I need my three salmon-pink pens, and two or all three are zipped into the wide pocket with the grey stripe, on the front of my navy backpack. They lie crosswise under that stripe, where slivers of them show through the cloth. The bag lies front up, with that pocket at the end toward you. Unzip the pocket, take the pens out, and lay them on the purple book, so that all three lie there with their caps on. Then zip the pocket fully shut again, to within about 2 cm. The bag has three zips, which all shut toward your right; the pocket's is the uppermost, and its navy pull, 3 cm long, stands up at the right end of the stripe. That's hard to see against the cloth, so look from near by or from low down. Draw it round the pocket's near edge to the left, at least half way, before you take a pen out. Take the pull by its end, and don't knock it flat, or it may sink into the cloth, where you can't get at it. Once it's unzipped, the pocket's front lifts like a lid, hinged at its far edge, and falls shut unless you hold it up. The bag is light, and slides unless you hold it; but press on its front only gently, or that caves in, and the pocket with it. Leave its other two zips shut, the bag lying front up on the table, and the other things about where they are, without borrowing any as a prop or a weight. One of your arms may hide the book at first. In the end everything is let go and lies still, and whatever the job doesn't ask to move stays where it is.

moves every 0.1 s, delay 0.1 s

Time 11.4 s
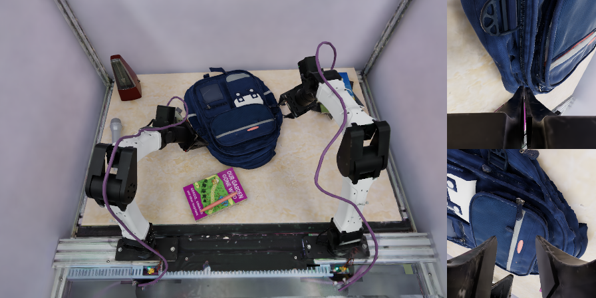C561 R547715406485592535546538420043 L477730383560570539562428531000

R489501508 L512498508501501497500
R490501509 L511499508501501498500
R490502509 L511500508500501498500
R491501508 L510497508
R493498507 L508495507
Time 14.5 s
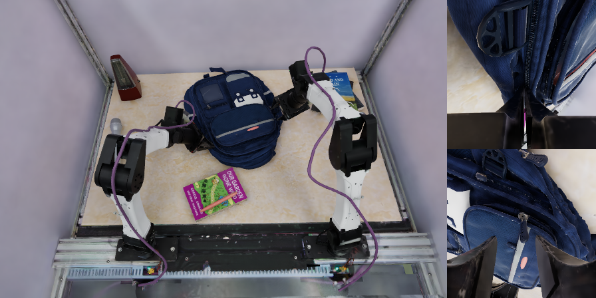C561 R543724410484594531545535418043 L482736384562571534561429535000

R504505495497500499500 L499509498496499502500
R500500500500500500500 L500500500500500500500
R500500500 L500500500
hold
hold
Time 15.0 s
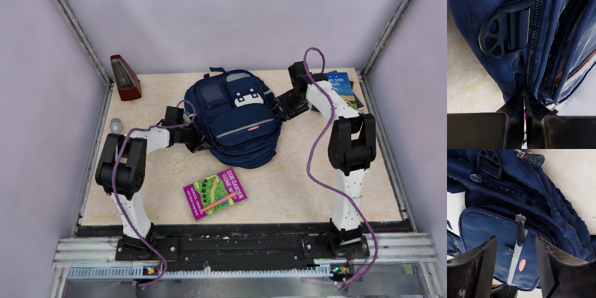C561 R543725410484594530545534418043 L482736384562571533561429535000

hold
R502501496498500500500
R504501493497500499500
R505502493497500499500
R505502493497500499500
R505502493497500499500
R505501493497500499500
R505501493497500499500
R504502493497500499500
R504501494
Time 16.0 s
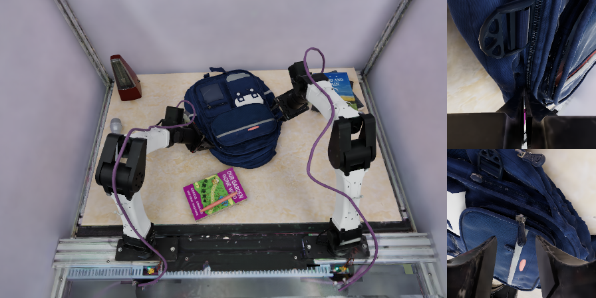C561 R543725409484594530545534418043 L482736384562571533561429535000

R504501495
R503501496
R502500498
hold
hold
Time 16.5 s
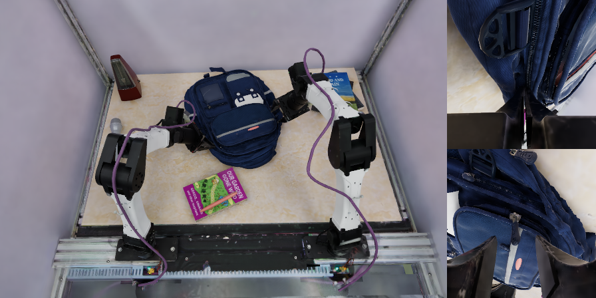C561 R544726408485595528546532417043 L482736384562571533561429535000

hold
hold
R501499501501500500460
R501499501500500500460
R501499500500500500471
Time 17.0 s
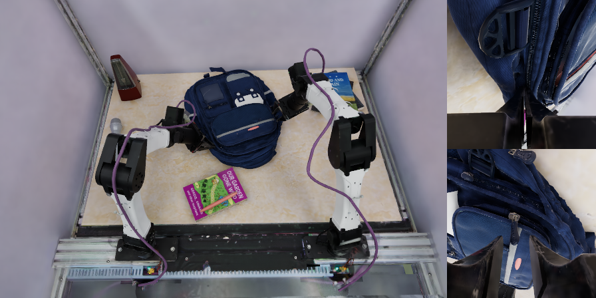C561 R543726408484595528545532417006 L482736384562571534561429535000

R501499500500500500495
R501499500500500500495
R501499500500500500495
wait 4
R501500494500499500495
R501500488500498500495
R501501482
R501500477500497500495
R499500475499496499495
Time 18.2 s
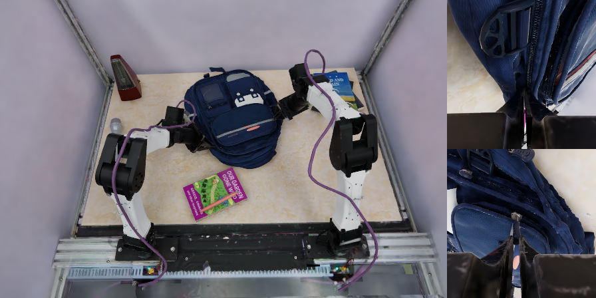C561 R544726406483594529546533418006 L482736384562571534562430535000

R498500474499496499495
R496500474499496499495
R494500473499496499495
R492499473499496499495
R489499473499495499495
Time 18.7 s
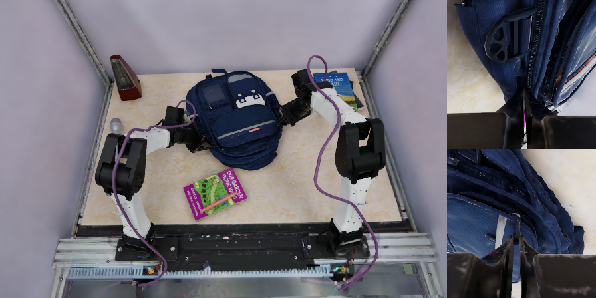C561 R545726399483594528548533419006 L482736384562571534562430535000

R485499474499495499495
R482498475499495500495
R479498477500495500495
R475497479500495500495
R471497481500495500495
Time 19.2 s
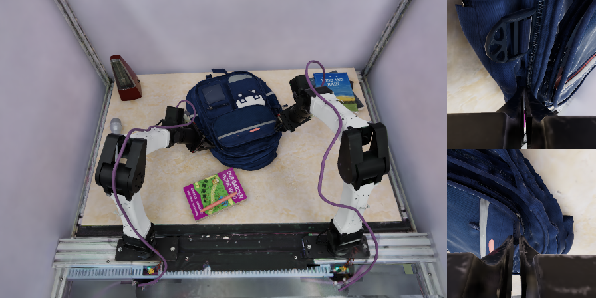C561 R542726392483595526551531420006 L482736384562571534562430535000

R467497483501495501495
R461496484502495501495
R456496484503495502495
R453496486503495502495
R452496487504495502495
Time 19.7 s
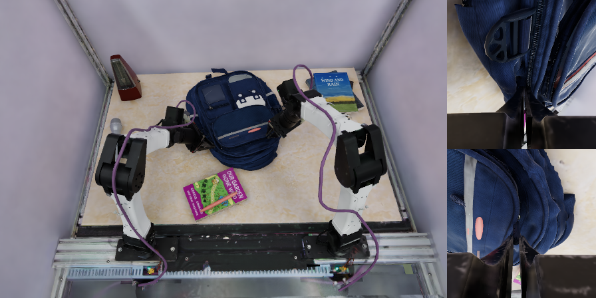C561 R532726386483596522558528423006 L482736384562571534562430535000

R452496487504495502495
R451496487503495502495
R450496486503494502495
R448497486502494503495
R447498486501494503495
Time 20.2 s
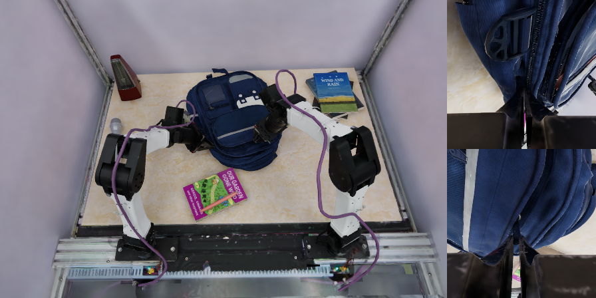C561 R521725381483596524562529427006 L482736384562571534562430535000

R448500487500494504495
R452500489500494504495
R457499491501495505495
R461498493501496505495
R465498494501497505495
